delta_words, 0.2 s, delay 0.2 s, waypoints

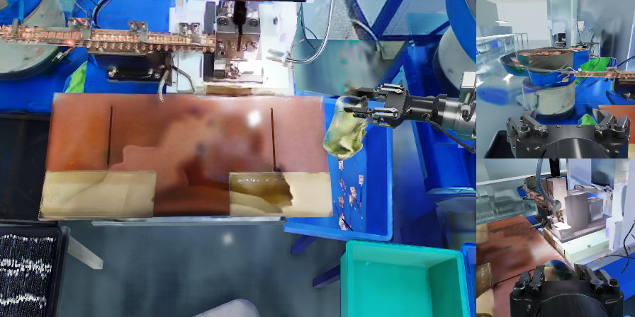R 287 762 467, -87 37 32, 38 10 92, 44. L -486 707 225, -6 26 96, 100 1 6, 88. Camera 866, 6 92 39, 100 -7 0

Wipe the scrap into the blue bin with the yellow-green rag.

R left 29 up 6 near 3 tipaway 0 close 7
